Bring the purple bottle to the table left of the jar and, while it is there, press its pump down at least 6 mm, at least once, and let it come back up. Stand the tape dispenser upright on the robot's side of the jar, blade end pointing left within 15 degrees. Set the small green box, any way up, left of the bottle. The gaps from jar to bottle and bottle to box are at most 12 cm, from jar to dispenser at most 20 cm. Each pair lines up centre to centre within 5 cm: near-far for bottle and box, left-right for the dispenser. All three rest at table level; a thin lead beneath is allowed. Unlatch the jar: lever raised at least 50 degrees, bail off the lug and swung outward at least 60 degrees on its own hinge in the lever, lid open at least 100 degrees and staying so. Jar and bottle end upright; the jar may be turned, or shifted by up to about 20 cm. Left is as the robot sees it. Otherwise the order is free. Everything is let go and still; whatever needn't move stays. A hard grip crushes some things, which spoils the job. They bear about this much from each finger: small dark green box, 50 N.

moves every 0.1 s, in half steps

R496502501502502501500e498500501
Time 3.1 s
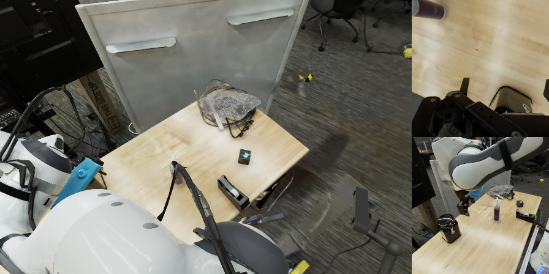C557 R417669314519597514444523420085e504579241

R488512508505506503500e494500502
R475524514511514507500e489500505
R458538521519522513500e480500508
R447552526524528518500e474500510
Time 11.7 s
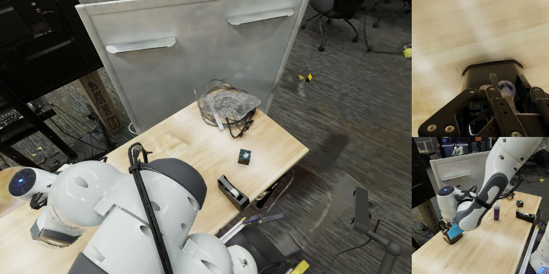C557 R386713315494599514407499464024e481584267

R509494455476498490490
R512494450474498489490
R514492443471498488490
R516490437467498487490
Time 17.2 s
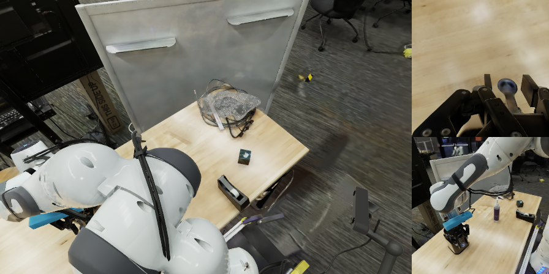C557 R395707290516589457407499464038e478587273

R486472529529500512500
R486460536538500514500
R490458535539500513500
R495458533539500513500
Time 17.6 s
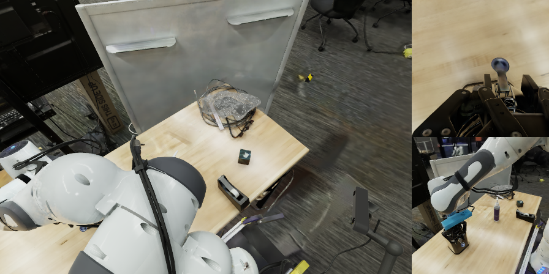C557 R391703295509596472407498463038e481584266

R502472520528500508500
R507484510516500504500
R509496503506500500500
R505502503
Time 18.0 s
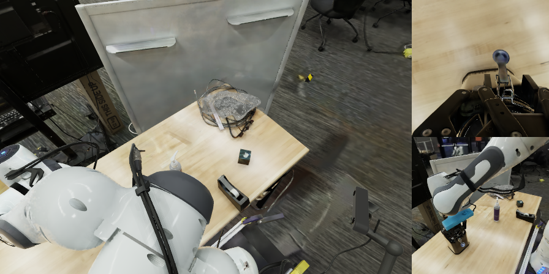C557 R392700297507598481407499463038e484582260

R503504503
R501502504
R501502502
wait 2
R501502502500502500461
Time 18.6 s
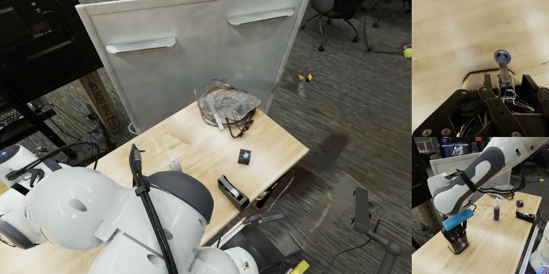C557 R392700297507598481407500463037e484582260

R501502502500502500461
R501500502500500500465
R500500500500500500474
R498500501500500500480
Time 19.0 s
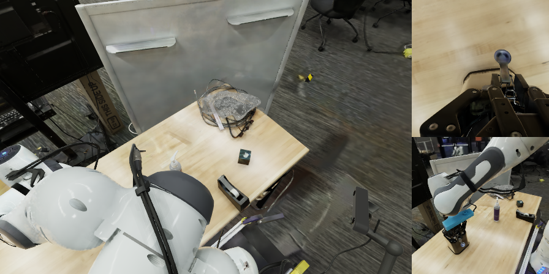C557 R392700297507598481407500464020e484582260

R498500501500500500480
R498500501500500500480
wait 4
R499496498
R501494496
R502490493
R502486493
R503482491
R503478491
R503478491502500501490
R503478491507500504490
R505478488519500509490
R505480488531500514490
R507480488543500518490
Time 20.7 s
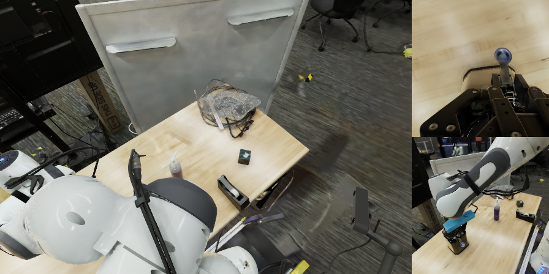C557 R392700297504599489407499464020e486581255

R509480487552498520490
R510482486557498522490
R513484488559498522490
R514488492556498521490
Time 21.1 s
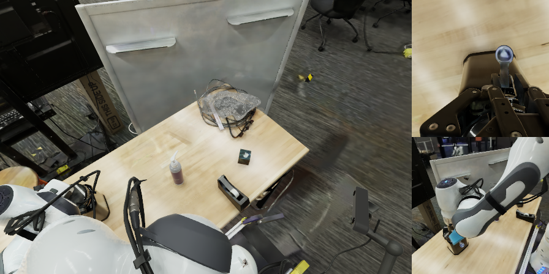C557 R391700295493599514407499463020e491580241

R515490493554500519490
R515494495548500519490
R515496500544500516490
R516496504531502512490
